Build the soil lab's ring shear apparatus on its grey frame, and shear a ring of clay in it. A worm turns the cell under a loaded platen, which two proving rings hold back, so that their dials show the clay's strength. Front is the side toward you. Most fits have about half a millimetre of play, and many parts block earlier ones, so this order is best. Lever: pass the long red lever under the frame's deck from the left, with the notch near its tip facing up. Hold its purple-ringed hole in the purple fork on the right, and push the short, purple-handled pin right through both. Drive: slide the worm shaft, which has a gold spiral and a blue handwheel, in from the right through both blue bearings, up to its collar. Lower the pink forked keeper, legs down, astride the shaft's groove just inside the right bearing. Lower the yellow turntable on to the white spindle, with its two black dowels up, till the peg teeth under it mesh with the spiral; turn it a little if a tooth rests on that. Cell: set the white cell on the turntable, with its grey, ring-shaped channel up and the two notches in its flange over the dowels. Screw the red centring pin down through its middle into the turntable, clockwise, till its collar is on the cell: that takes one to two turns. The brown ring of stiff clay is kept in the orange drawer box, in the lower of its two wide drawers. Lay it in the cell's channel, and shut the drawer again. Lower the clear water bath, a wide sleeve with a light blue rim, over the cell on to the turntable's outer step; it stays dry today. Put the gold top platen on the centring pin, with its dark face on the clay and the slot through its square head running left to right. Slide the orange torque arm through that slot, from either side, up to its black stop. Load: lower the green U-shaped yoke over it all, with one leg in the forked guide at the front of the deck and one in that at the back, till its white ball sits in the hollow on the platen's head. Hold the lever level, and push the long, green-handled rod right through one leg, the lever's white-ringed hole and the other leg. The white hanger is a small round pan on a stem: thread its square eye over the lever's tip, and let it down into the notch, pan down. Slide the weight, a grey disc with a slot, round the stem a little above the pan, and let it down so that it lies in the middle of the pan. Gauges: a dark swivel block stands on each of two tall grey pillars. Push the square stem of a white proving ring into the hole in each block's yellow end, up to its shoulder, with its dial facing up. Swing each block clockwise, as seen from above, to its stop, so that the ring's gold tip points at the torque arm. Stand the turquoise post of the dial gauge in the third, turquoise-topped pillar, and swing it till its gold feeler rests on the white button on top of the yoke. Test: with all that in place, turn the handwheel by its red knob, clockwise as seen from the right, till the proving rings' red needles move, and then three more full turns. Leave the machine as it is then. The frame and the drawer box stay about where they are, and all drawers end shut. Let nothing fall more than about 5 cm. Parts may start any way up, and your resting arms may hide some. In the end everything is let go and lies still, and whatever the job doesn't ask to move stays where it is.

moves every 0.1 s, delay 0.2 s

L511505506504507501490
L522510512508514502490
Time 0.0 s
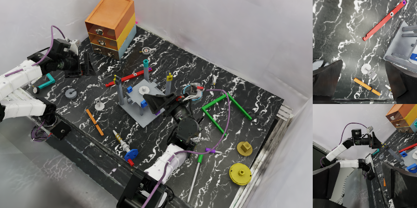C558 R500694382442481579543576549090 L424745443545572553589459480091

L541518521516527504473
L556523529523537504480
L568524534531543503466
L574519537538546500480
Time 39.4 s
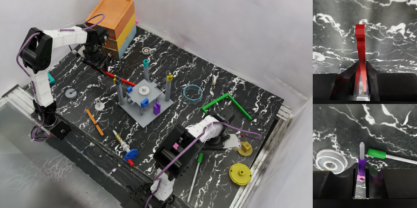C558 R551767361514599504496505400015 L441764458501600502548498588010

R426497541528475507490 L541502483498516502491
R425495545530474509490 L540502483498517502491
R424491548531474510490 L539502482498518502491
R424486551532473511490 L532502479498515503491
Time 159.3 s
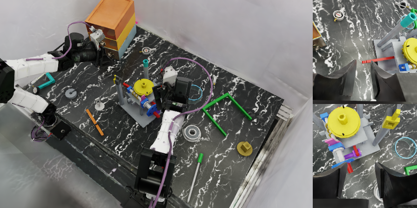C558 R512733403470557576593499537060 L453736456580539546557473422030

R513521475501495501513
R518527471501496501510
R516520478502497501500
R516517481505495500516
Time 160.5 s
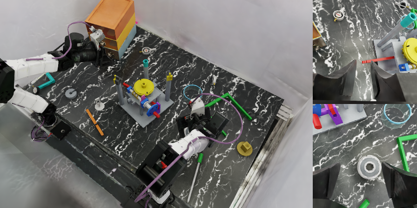C558 R538752384469554578593499538089 L453736456580539546557473422030

R504511493502498503500
R503510494501498503500
R502509495501499504500
R501508496501499504500
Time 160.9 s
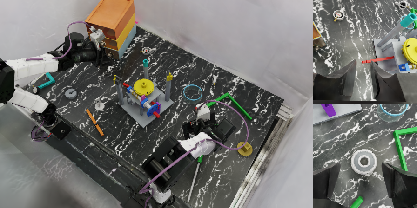C558 R543756381469553579592498538089 L453736456580539546557473422030

R500507496501499504500
R500507497501499503500
R501506497501499503500
R499504498501499503500
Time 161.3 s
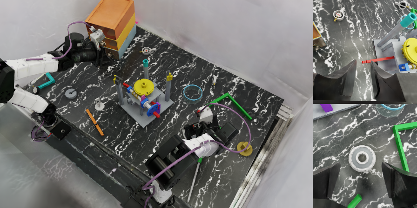C558 R546759380469553579593499537089 L453736456580539546557473422030

R498503499501499503500
R496501500501499503500
R495500500501499503500
R495500500501499503500
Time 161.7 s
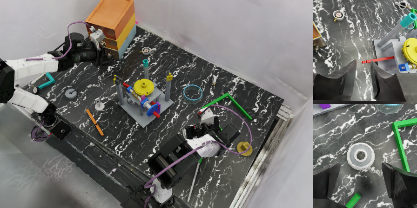C558 R547760379469553579593499537089 L453736456580539546557473422030

R495500500501499503500
R495500500501499503500
R496501500500499503500
R497501499
R498501499
R498500499
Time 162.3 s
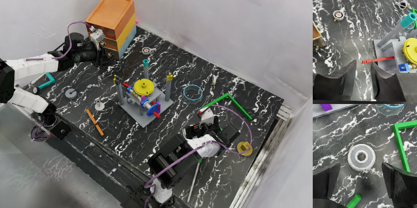C558 R546760379468552579593500538089 L453736456580539546557473422030

hold
hold
hold
hold
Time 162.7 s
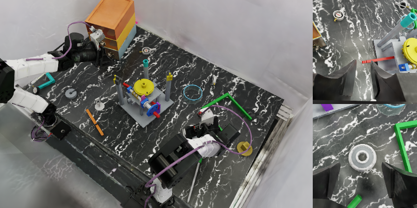C558 R546760379467551579593501538089 L453736456580539546557473422030

hold
hold
hold
hold
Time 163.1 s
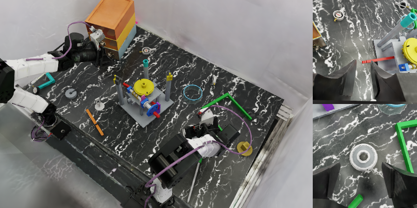C558 R545760379467552579593502538089 L453736456580539546557473422030

R500508505
R498517509
R497525512501500499500
R495532513
R492533512
R495528512
R498522510
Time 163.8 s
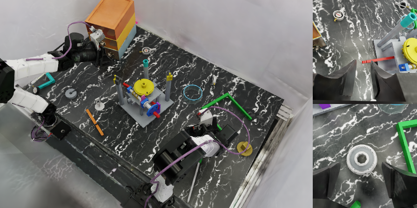C558 R545766381466551579592502538089 L453736456580539546557473422030

R500519507500502498500
R500515504499503498500
R499512501498503499500
R498510500498502499500
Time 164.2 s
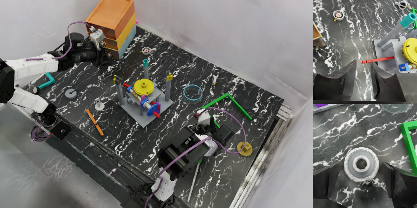C558 R544770384466549580592501539089 L453736456580539546557473422030

R498509499498502499500
R497510498497502499500
R497510498497502500500
R497509498497501500460
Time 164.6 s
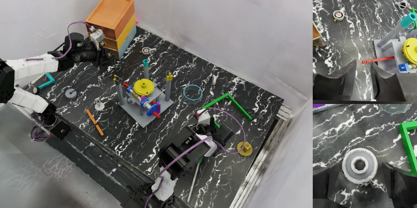C558 R545771385467549581592500538089 L453736456580539546557473422030

R500505499498501500460
R501503499499501500460
R500502499499500499460
R500502499499500499460
